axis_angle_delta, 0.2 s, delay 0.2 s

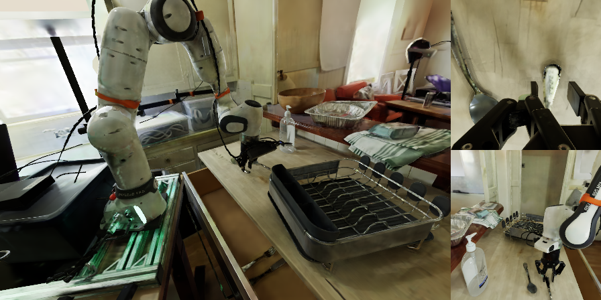R 422 237 20, -8 21 -97, -91 -41 -1, 38. Camera 286 -556 514, 5 90 -43, 99 -10 -11

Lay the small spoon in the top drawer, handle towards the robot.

position: 0.2 -0.7 0.3; rotation: 0.89 0.45 0.02 17.6; gripper: 3.8
